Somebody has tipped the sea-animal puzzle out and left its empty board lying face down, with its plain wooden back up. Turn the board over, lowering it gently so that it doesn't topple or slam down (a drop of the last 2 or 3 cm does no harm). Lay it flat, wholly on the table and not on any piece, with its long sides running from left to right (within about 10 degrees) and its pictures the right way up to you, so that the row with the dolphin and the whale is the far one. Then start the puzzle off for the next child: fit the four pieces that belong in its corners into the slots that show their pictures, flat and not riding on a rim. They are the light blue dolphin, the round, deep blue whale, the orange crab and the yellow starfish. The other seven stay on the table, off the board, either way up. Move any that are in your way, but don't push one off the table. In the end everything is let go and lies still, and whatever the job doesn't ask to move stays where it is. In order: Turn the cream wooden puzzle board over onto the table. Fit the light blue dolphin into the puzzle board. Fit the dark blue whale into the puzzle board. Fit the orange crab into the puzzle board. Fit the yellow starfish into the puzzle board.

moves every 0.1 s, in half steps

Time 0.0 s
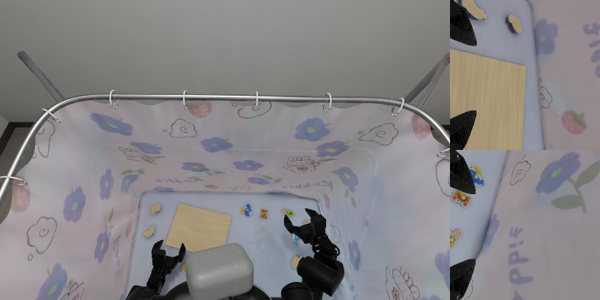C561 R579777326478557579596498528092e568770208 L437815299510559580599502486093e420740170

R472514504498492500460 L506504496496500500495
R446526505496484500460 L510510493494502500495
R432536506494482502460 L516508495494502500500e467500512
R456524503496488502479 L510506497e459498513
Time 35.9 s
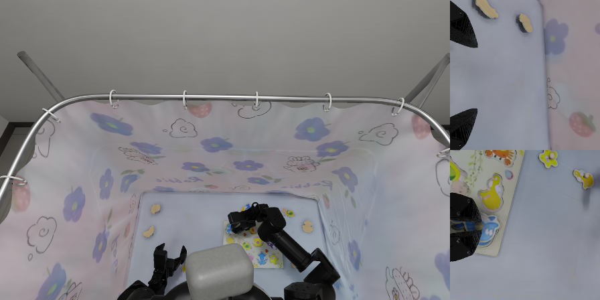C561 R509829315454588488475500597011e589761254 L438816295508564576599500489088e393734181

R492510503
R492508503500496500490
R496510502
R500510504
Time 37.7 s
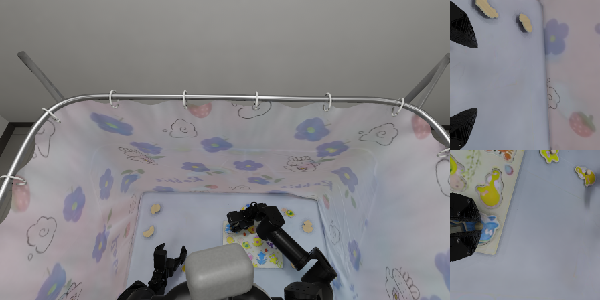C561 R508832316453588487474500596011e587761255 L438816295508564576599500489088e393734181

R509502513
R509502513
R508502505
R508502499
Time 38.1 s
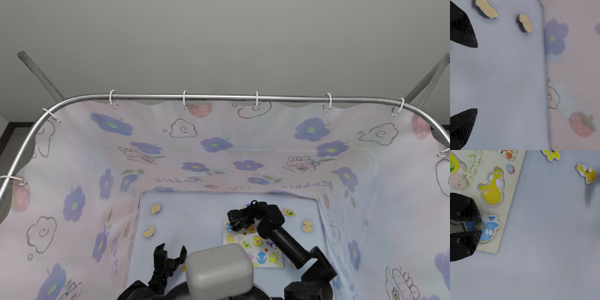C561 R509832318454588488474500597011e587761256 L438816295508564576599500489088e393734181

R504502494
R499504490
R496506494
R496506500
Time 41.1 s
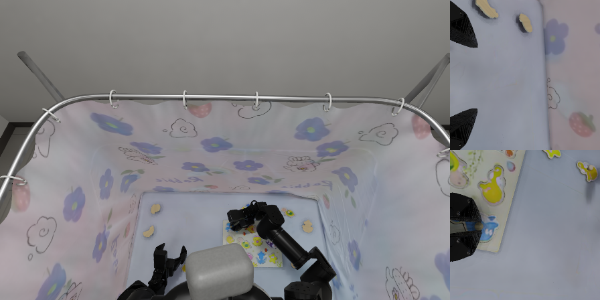C561 R508833318453588488475500597011e586761256 L438816295508564576599500489088e393734181

R504502502
R504502496
R504502498
R504502498
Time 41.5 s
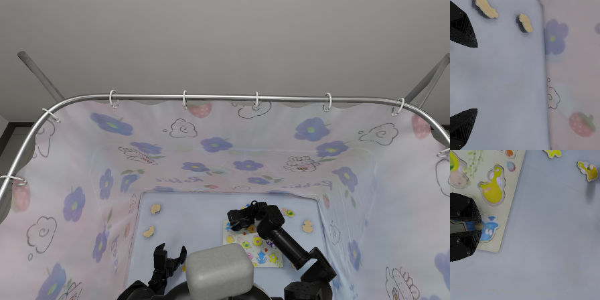C561 R508833318453588489475499597011e586761256 L438816295508564576599500489088e393734181

R502500498
hold
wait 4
R500500500500500500540
R500500500500500500540
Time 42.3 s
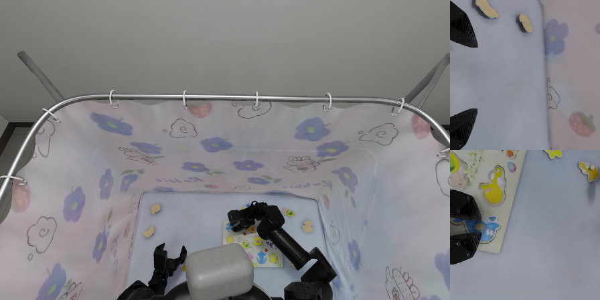C561 R509833318454588488475500597017e587761256 L438816295508564576599500489088e393734181

R498498500500500500540
R498496502500500502534
R496496502500500502522
R498498504500502500512
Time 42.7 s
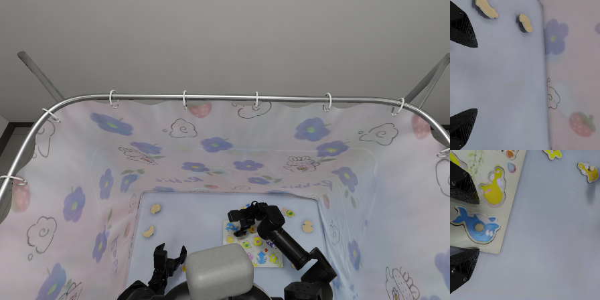C561 R509833318454588488475500597068e587761256 L438816295508564576599500489088e393734181

hold
hold
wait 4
R511470511500514502500
R521440523500530504500
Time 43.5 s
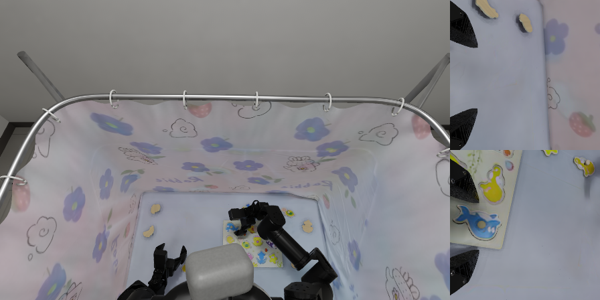C561 R510829320453588492483500599070e587761255 L438816295508564576599500489088e393734181

R534446536500534506500
R541466540500534506500
R532484526498524502500
R532492528498522502500
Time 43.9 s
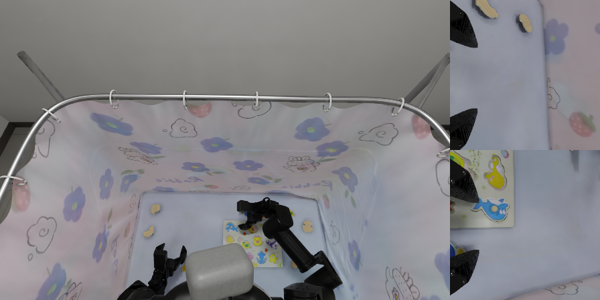C561 R517823327449586502504500600070e590761252 L438816295508564576599500489088e393734181

R543498539500532504500
R536502532500524502500
R529508522498520502500
R530512530498524504500
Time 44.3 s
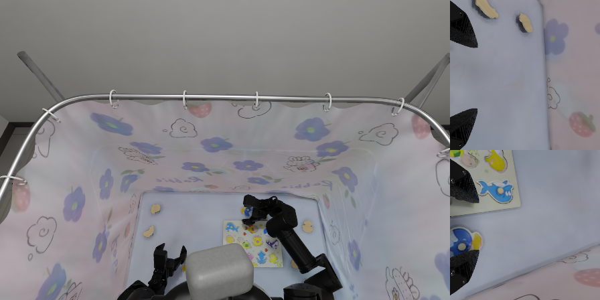C561 R524823335449585512522500597070e589762250 L438816295508564576599500489088e393734181

R536516530498526504500
R519510513498514502500
R510516505500510502500
R510522507500512502500
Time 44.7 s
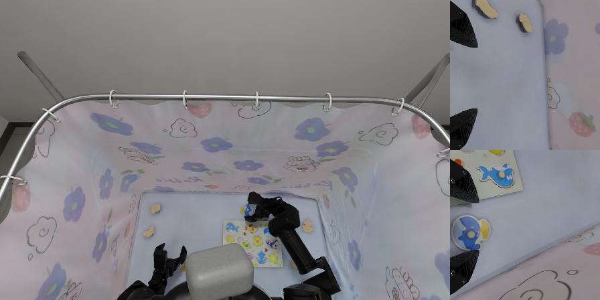C561 R528825339449584518532499595070e588763248 L438816295508564576599500489088e393734181

R512526503498512500500
R508520503498508500500
R506516502498506502500
R508514503500506502500
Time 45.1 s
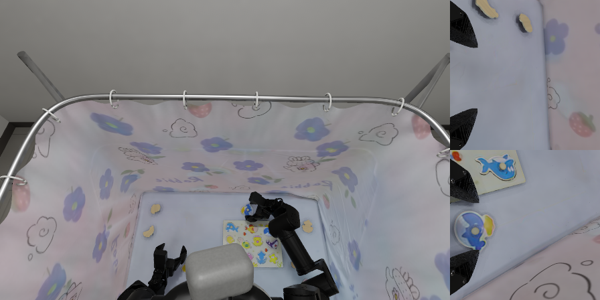C561 R530829340450584521539500592070e586764247 L438816295508564576599500489088e393734181

R506512502500506500500
R506512500498506500500
R506512502
R506512502498504500500
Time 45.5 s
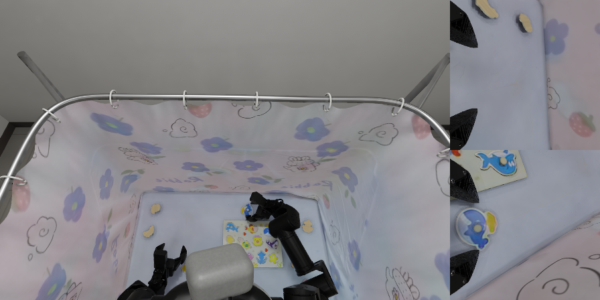C561 R531831341451584523542500591070e585765247 L438816295508564576599500489088e393734181

R502508500
hold
hold
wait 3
R502510500500502500460
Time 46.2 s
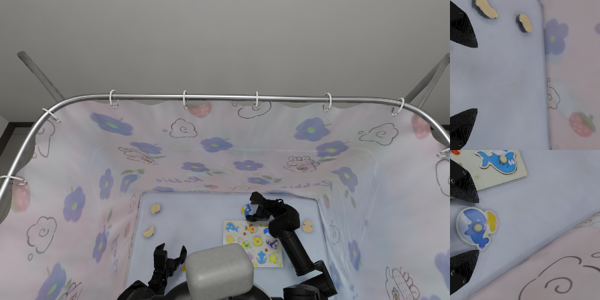C561 R531831341451584523543500590066e585765247 L438816295508564576599500489088e393734181

R502518502500502500460
R500514500500500502460
R500504500500500500460
R502500500500500500470
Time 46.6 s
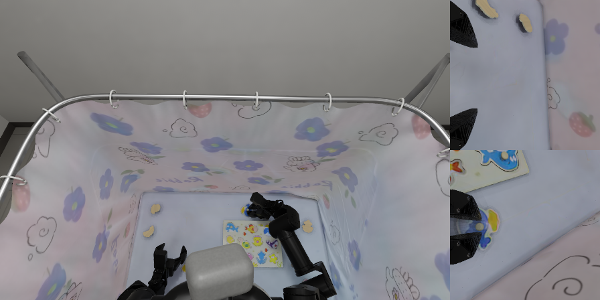C561 R531833341451584523543501590017e584766246 L438816295508564576599500489088e393734181

R500498500500498500484
R500498500500500500490
R500500502500500500490
R504480500502514502490
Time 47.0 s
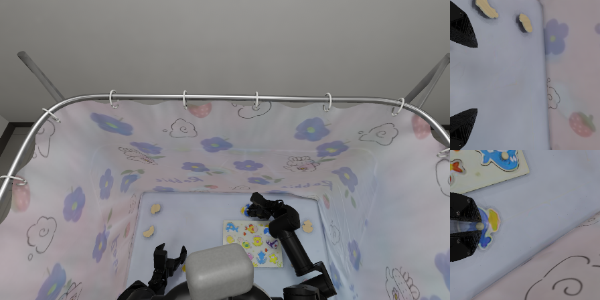C561 R532833341451584524545501589012e584766245 L438816295508564576599500489088e393734181

R510462495502528502490
R509460491504532508490
R512466493509534511490
R521478491509536511490
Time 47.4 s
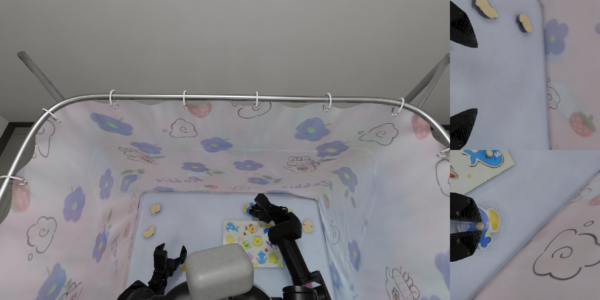C561 R535826341455580539565500576012e580769236 L438816295508564576599500489088e393734181

R521482491511534513490
R527486490513532515490
R529490490515532515490
R535496490517532515490
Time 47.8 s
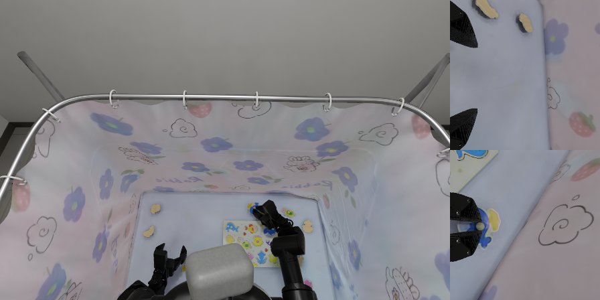C561 R540822341458570558581499559012e571771221 L438816295508564576599500489088e393734181

R533498490517530515490e473494424
R541504487515532511490e481488429
R541502487517532509490
R539504480514534507490
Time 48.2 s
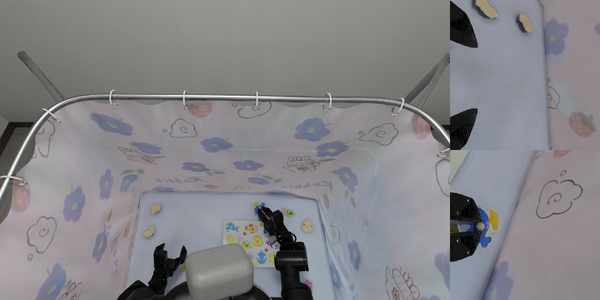C561 R548821340469557576592499538012e564770207 L438816295508564576599500489088e393734181

R542510471508536505490e472482440
R538506464500536502490e485480447
R533502456494534498490
R515498453486532501490
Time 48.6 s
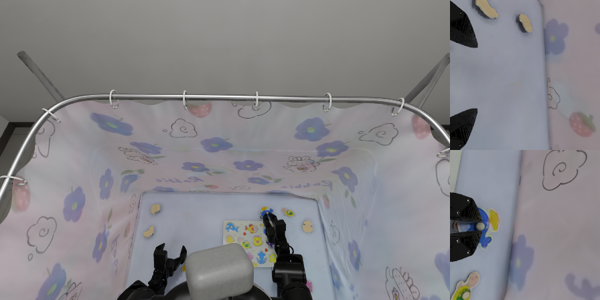C561 R557823332490559580599500512012e557767198 L438816295508564576599500489088e393734181

R509500451478530499490e479494483
R503492458476524500490e498500502
R497492460474520502490
R500494464474520502490
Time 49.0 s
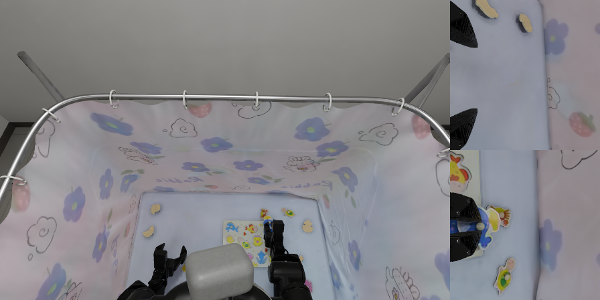C561 R559824322504573569600500494012e554767197 L438816295508564576599500489088e393734181

R498498464474520504490
R504508474484518503490
R509514487492512501490
R507524482492508501490
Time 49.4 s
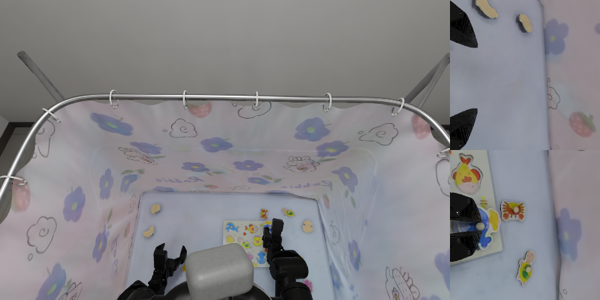C561 R559827315511582557598500482011e554769201 L438816295508564576599500489088e393734181

R505520486494506500490
R505518488496506502490
R503516488496506502490
R503514488496504500490e520498499
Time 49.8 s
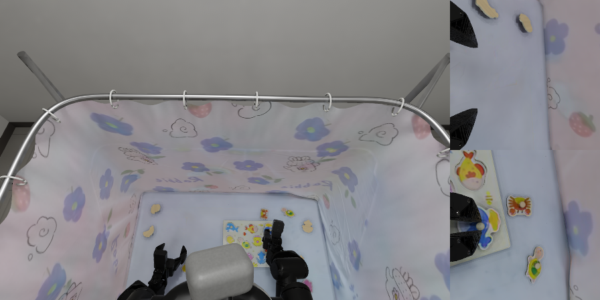C561 R559830313512583554597501477011e555769201 L438816295508564576599500489088e393734181

R501510492e526498498
R504512494
R500512496
R498512498
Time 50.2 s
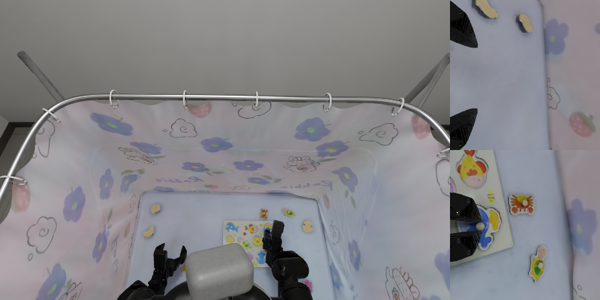C561 R560832313512584554597500477011e558768200 L438816295508564576599500489088e393734181

R500510498e538498502
R500506498e536498502
R502506494
R498504496
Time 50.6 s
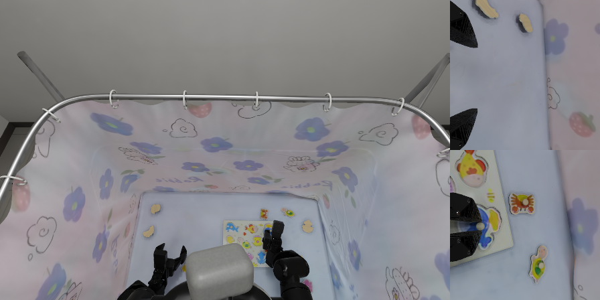C561 R560832313512583554597500477011e562768201 L438816295508564576599500489088e393734181

R498502496
R498502496
R498502498
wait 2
R496502502498502500490
R494502506
R493502508e521500509
R495500508e533498508
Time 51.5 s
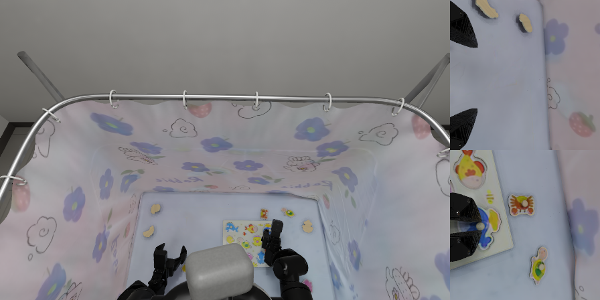C561 R559832314513584553597500476011e564768202 L438816295508564576599500489088e393734181

R502500506
R504500504
R506498498e534490494
R508500494e543486489
